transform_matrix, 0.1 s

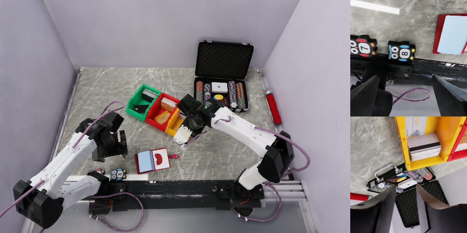R 265 -105 181, 29 7 -95, 54 81 23, 34. L 118 244 137, 15 4 -99, 20 -98 -1, 83. Camera -178 11 960, 51 -3 -86, -1 -100 2
right matrix: -0.789 0.539 0.295 0.265 0.582 0.810 0.075 -0.105 -0.198 0.230 -0.953 0.181; gripper: 0.034
left matrix: 0.968 0.202 0.150 0.118 0.199 -0.979 0.039 0.244 0.154 -0.008 -0.988 0.137; gripper: 0.083

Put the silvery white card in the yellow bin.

right matrix: -0.791 0.544 0.281 0.240 0.582 0.810 0.069 -0.145 -0.190 0.218 -0.957 0.190
left matrix: 0.968 0.203 0.149 0.118 0.199 -0.979 0.040 0.244 0.154 -0.009 -0.988 0.137; gripper: 0.084
